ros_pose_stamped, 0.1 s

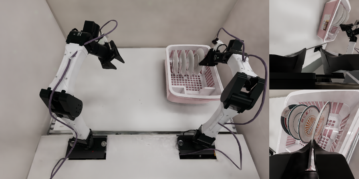R 463 -387 165, 63 43 -64, 26 -90 -35, 4. L 355 126 295, 30 -56 -77, 19 -76 62, 58. Camera -104 39 843, 48 0 -88, -1 -100 -1
right_pose: {position: {x: 0.4633, y: -0.3867, z: 0.1648}, orientation: {x: -0.905, y: -0.055, z: -0.363, w: 0.215}}
right_gripper: {position: 0.0042}
left_pose: {position: {x: 0.3546, y: 0.1259, z: 0.2948}, orientation: {x: 0.932, y: 0.138, z: 0.112, w: 0.316}}
left_gripper: {position: 0.0578}

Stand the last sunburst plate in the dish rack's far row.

right_pose: {position: {x: 0.4600, y: -0.3932, z: 0.1430}, orientation: {x: -0.905, y: -0.059, z: -0.360, w: 0.217}}
right_gripper: {position: 0.0000}
left_pose: {position: {x: 0.3546, y: 0.1260, z: 0.2949}, orientation: {x: 0.932, y: 0.137, z: 0.112, w: 0.316}}
left_gripper: {position: 0.0580}
